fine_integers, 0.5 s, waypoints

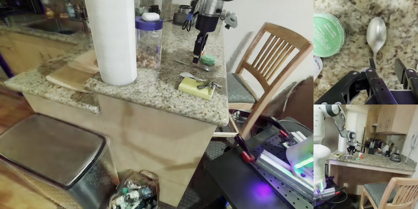R 484 173 43, 1 3 -100, -62 78 1, 34. Camera 31 620 311, 65 -38 -66, -46 -88 6
48434,17296,4311,-10302,29485,322,3423

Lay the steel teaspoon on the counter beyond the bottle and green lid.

49475,16797,1277,-10096,29791,-26,3419
